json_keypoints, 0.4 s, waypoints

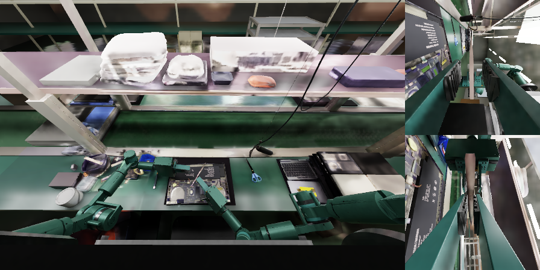R 317 20 146, 77 64 5, -2 -5 100, 9. L 376 85 152, -7 -100 -5, -1 -5 100, 29. Base. Camera 60 1 821, 64 0 -77, 0 -100 0
{"right": {"points": [225.3, -57.5, 141.0, 317.4, 20.3, 131.9, 316.9, 18.8, 161.1]}, "left": {"points": [384.6, 204.6, 158.1, 375.9, 83.8, 176.7, 376.4, 86.3, 127.3]}, "base": [0.0, 0.0, 0.000]}

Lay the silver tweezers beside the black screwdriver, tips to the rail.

{"right": {"points": [225.2, -57.4, 141.1, 317.3, 20.0, 136.4, 316.9, 19.1, 156.4]}, "left": {"points": [374.1, 146.9, 155.8, 365.4, 26.2, 175.5, 365.7, 28.5, 125.2]}, "base": [0.0, -0.1, 0.000]}
